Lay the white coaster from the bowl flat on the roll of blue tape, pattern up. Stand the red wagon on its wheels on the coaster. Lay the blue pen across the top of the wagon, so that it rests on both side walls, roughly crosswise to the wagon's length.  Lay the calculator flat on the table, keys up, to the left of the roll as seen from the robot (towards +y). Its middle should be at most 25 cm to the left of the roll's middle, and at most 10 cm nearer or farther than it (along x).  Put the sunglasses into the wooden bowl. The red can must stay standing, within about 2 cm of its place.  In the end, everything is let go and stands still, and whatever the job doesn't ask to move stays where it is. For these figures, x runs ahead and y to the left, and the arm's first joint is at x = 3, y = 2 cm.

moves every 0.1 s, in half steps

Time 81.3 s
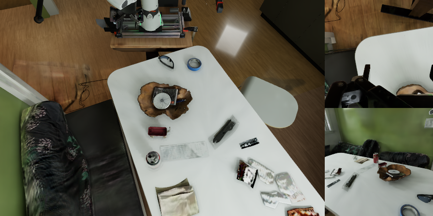C563 R453634435479596516596518522089e480533539

R513512484500502503460
R525522467498504504460
R553546432496510511460
R572564401494516515460
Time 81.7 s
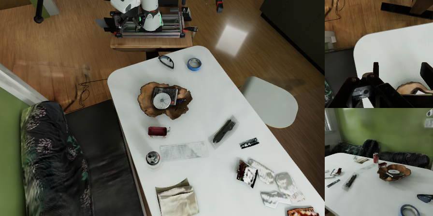C563 R458638431477596515596520520062e480533534

R587578376493522523463
R591588362494524528473
R590592353492528532482
R589592349491530533492
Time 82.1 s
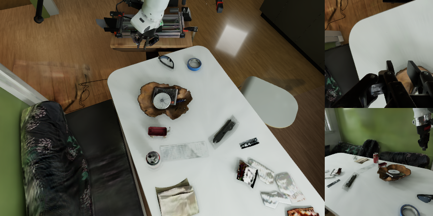C563 R473650415467593515594532508029e483534513

R586592346490534536500
R586590346489536537500
R586588348490536539500
R589588349490536539500
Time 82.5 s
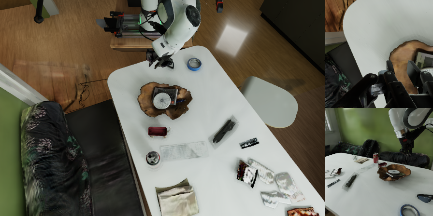C563 R487663396454588516588547491030e488545486

R590588347490536539500
R590588347489534537500
R584590350490532536500
R575588360491530533500
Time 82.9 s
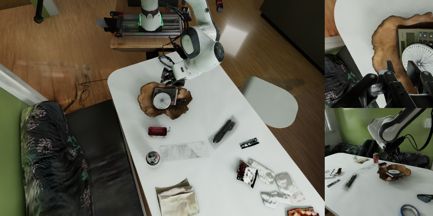C563 R501677380443580522577560478030e499567465

R552566386490522526500
R546554388485518520500
R539538396484516515500
R525524429490514513500
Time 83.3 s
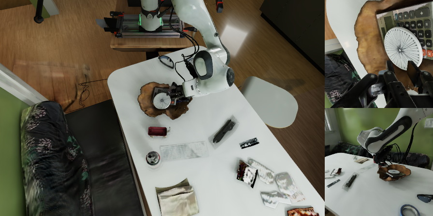C563 R508687368438575524569566470030e507592455

R517532451493510511500
R512534467495508507500
R505524478497504505500
R502510483
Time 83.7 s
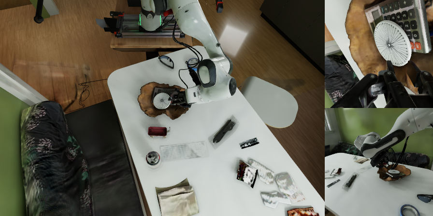C563 R510692364437573524565568466030e510608453

R501498489
R500490490
R498488494
R496490495
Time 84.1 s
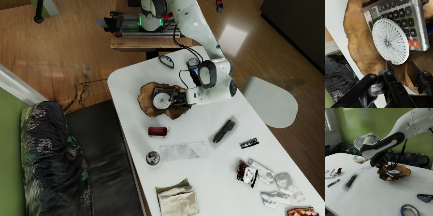C563 R510692363436573524565568465030e511613453

R497494497
hold
hold
hold
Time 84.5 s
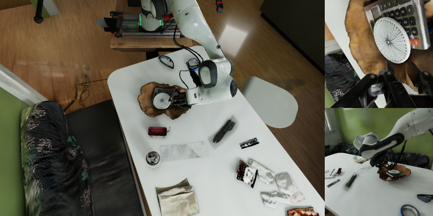C563 R510692362436573524565568466030e511614453

hold
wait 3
R494512502
R491528505501502502500
R487546506e494528499
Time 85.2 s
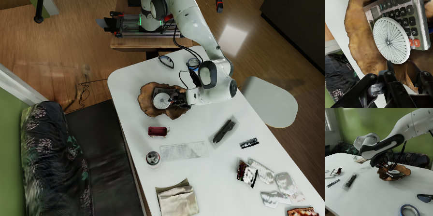C563 R509693363435572524564569466030e511616453

R487560506
R490556503
R492548496
R497530490495502497500
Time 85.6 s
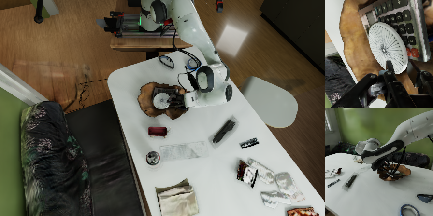C563 R507700365434571526563571468030e511620453

R500518487495502497500
R500510487495502497500e494516499
R501510489496502495500
R503510495
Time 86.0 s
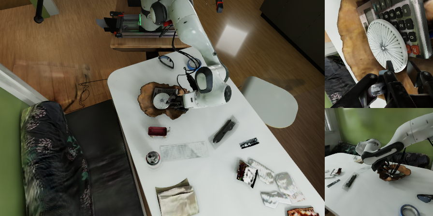C563 R507701363434571526563570466030e510622453

R507510497e497502500
R503514500
R494516499
R487518506
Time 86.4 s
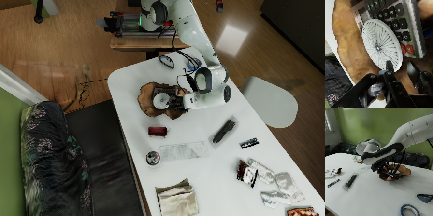C563 R507703363436573525564568466030e510623453

R480516511
R479508515e484432490
R478502518e484428490
R478504518
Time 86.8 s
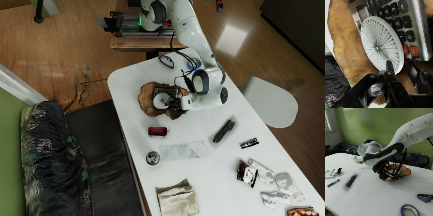C563 R505706363436573525565569467030e509621453

R481506518
R488504517
R494502518
R498500517
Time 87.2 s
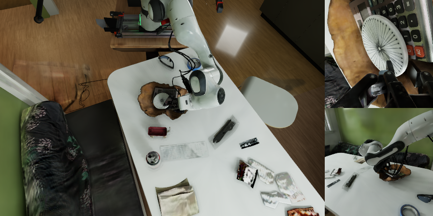C563 R503707363437573526565568466030e508617452

R499498514
R499498514497502503471
R499498514497502503471
R497500515500502503475
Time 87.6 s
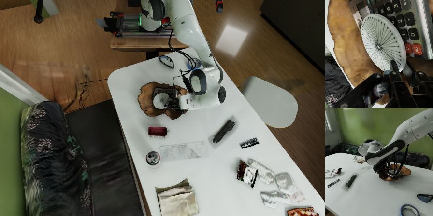C563 R504705362436574523565567464017e508615452

R494504521504502502484
R492514525507502502484
R489520524507500502485
R491522520
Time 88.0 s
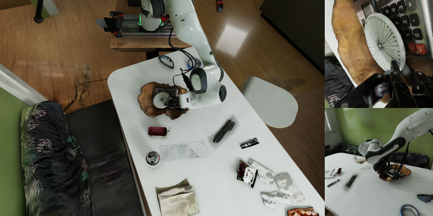C563 R503704363436573524564568465015e508612452

R494522515
R498520510
R501516504
R503514503
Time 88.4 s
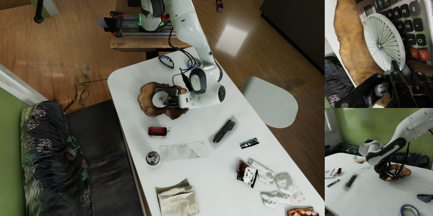C563 R502705365435572525564569466015e508611452

R504514502
R504514502
R504514502
R504514502
R504514502
R503514500
R503514500
R506510501
R506506501
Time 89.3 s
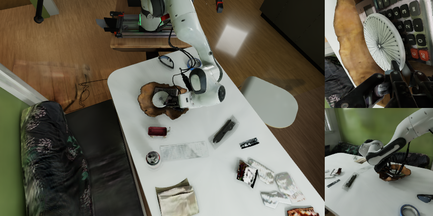C563 R502705365435572525564569466015e508611452

R506506501500502497515
R506506501500502497515
R506506501500502497515
R503502497500502497506
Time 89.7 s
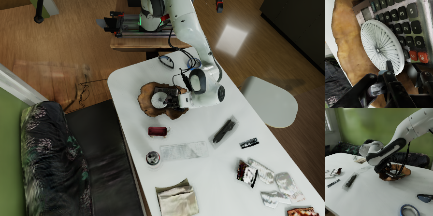C563 R503706366435572525564569466030e508611452

R502496493
R502496493
R503496495
R503496495
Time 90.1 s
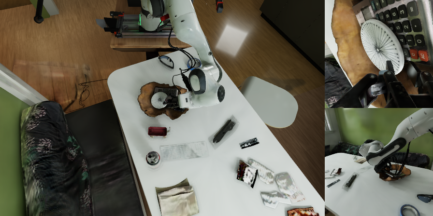C563 R503706365436573525564569465030e508611452

R503498497
hold
hold
R500496500493500508500
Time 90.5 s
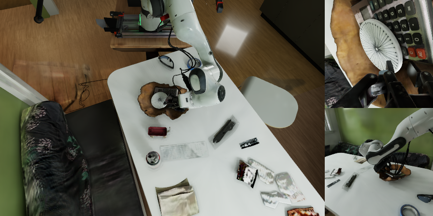C563 R503705365437573525565568464030e508611452

R504490499487502513500
R506484498478502518500
R507478497472502523500
R505476496470500524500
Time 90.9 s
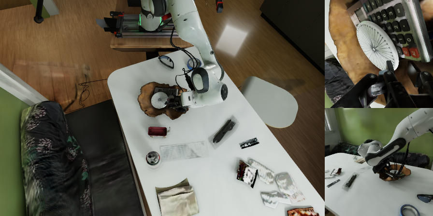C563 R505705364434572521560567457030e510610453

R500470500475500523500
R493474501481498518500
R490476500487498513500
R486482499492496509500
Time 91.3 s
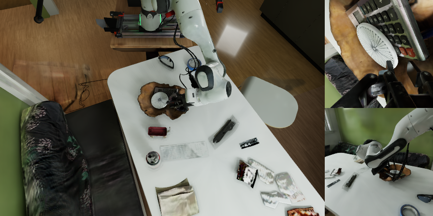C563 R507703364430570517555568451030e512608454

R486484499493496508500
R487486500495496507500
R489486499495496507500
R491490505498496507500
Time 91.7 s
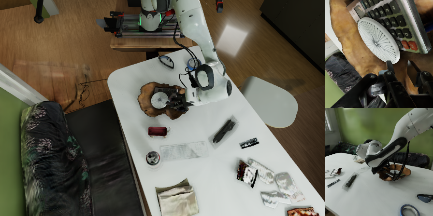C563 R506701363429569514555567450030e512606454

R492498512499498506500
R494508515
R494512512
R495510507
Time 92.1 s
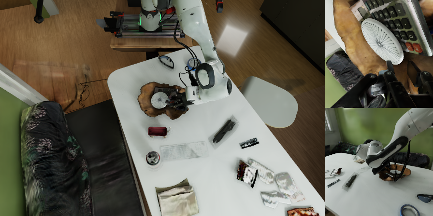C563 R505701364428568514554568450030e513604455

R496504501
hold
hold
R503500497
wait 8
R500506500509494495500
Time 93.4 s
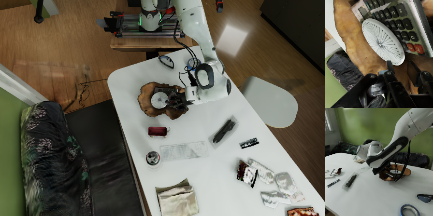C563 R505701364427567514554568450030e513603455

R498512501519488492500
R495516504522486490500
R493520503524486488500
R493518501518490491500
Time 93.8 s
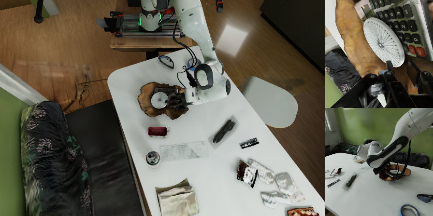C563 R504702365428568515558570459030e512603454

R496516501512494493500
R498514501509496495500
R501512502506498495500
R501512502505498496500
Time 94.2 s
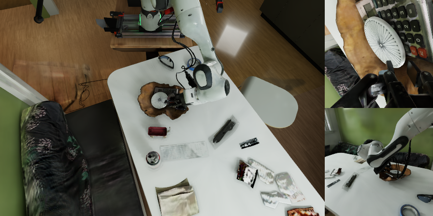C563 R504702365429569516560571462030e511603454

R500512500505498496500
R494516499
R490518500
R488516502
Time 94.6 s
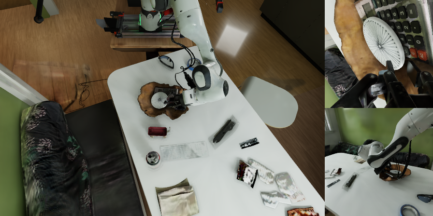C563 R503704365430569516561571464030e511604454

R487514503
R488512504
R488512507
R486512509
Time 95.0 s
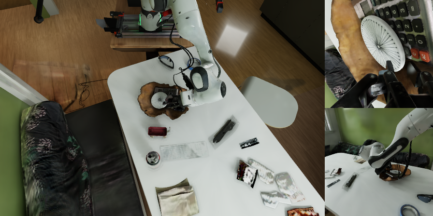C563 R502706365430570516561570464030e510605453

R485510510
R483510511
R483508511
R486506511
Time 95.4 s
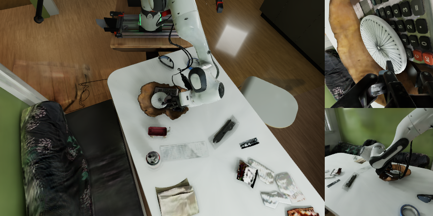C563 R500707365430570517561570464030e509605453

R488506510
R489506512
R489506512
R489506512501500502471
R489506512501500502471
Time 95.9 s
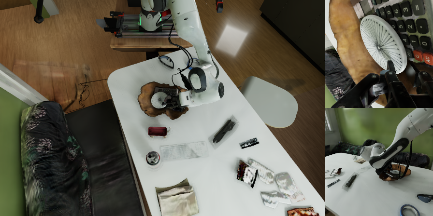C563 R500707365430570517561570464023e509605453

R490506510501500502475
R492504509500500500481
R493506511501500502482
R495506509501500502482
R495504509
R495504509
R495504509
R495504509
R495504509
R495504509
R495504509
R495504509
R495504509
R495506509
R495504509
R495504509
R495494504
R496482498
R490466498
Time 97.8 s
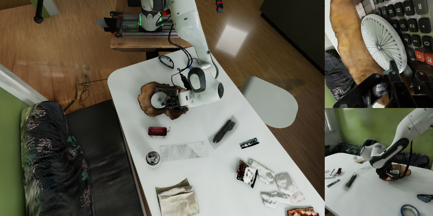C563 R500707365430570517562570464019e509604453

R485450497
R474434503
R466424512
R465406520501500504485
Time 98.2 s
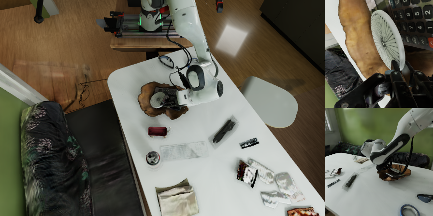C563 R497701363431570517562569463014e507599453

R466392525502498506487
R504386553503494513488
R540384581502492519490
R580410621504490525492
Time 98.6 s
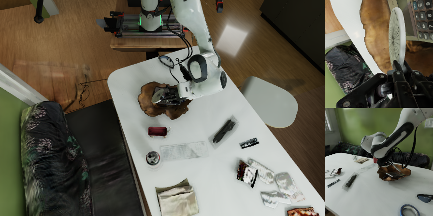C563 R499688367429569516561571466009e508589457

R607436645504490530492
R616458656502490534492
R612470654500490536492
R604474648498490535492
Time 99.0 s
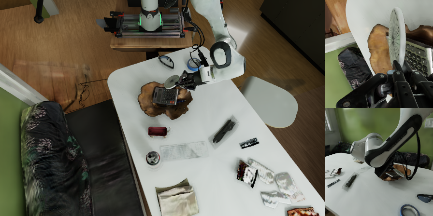C563 R520685389420559514554580472009e519582465

R599472641498490535492
R599470636498490535492
R603470630496490534492
R606478628496490534492
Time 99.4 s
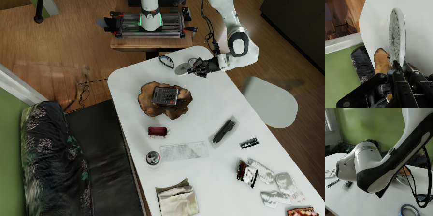C563 R537683410412547509544587477009e530583473

R609488625496490534492
R610504620497492531492
R612520613497494531492
R591540591496498527492
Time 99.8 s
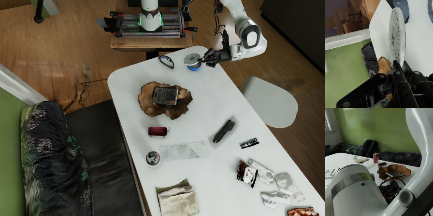C563 R554685429406534501533592482009e541591481

R573554572496502521492
R545556543495506517492
R525548521496508511492
R512526508495510507492
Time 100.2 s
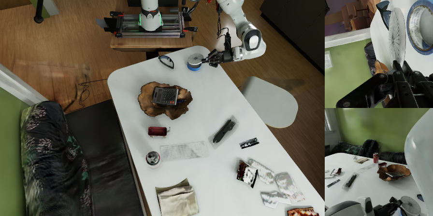C563 R561694436404528499527595483009e548605485

R507504502494510505492
R507488502494508505492
R507482505495508504492
R505482506495506504492
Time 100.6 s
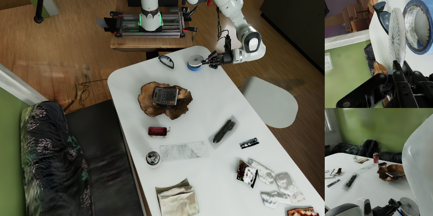C563 R562696436404527500527595482009e548609485

R503484507495506504492
R503490507497504503492
R502494506
R501498504
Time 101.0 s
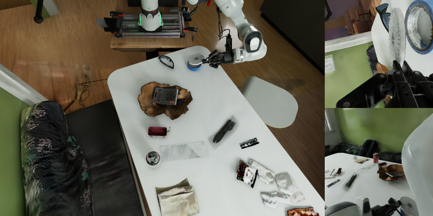C563 R562694436404527502526595481009e548610485

hold
hold
hold
hold
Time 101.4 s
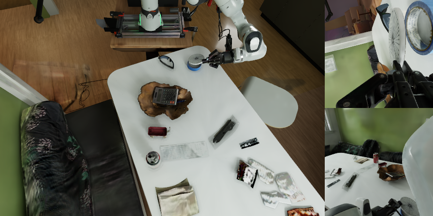C563 R562694437403526502525595480009e548611486

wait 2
R498512507
R499524514
R497532513
R498538510
R501530504
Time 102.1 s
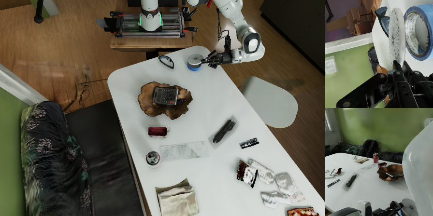C563 R561697439403525502524595480009e549612486

R503522500
R506516498
R507510497
R507510497
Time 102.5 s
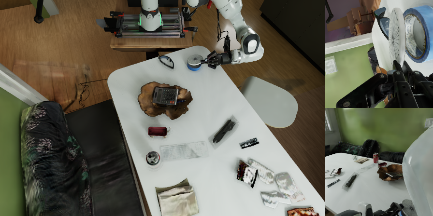C563 R561698439403525502524595480009e549613486

R505510496
R503516497
R502522499
R502520499
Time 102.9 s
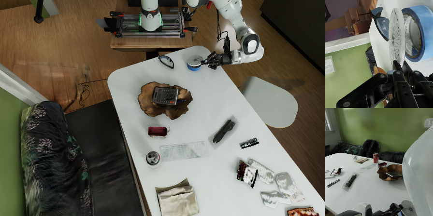C563 R561700438403526502525595480009e549614486

R502518499
R505514496
R508510494
R508508494
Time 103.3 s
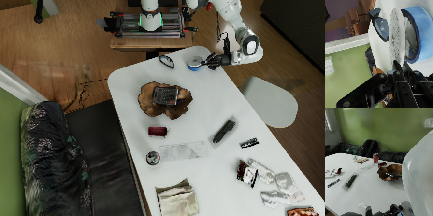C563 R562701438403526502525595479009e549616486

R506508495
R506508495500498500514
R505508496500498500514
R505508496500498500513
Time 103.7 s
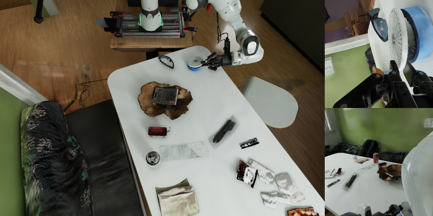C563 R562702438404526503525594479021e549617486

R502506496
R501502494
R499498496
R499496496
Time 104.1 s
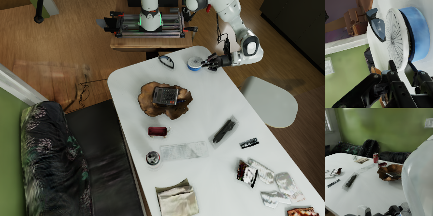C563 R563703438404526502525594479023e549619486

R499494496
R499494496
R499496498
R499496498
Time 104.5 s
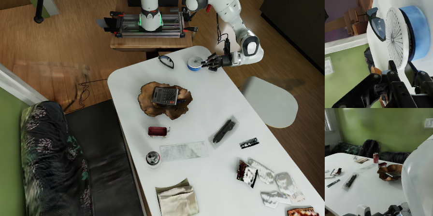C563 R563703438404527502526594479023e549619486

R497496500
R497496500
R497496500
R497496500
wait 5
R511500501
R521500501
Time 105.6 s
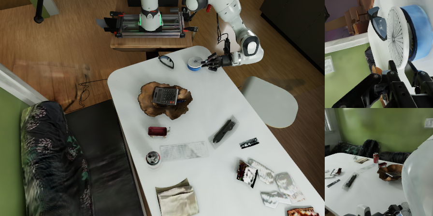C563 R563702438403526502525595479023e549619487

R528490500
R534482498
R520458484500500497508
R505434468501500494508
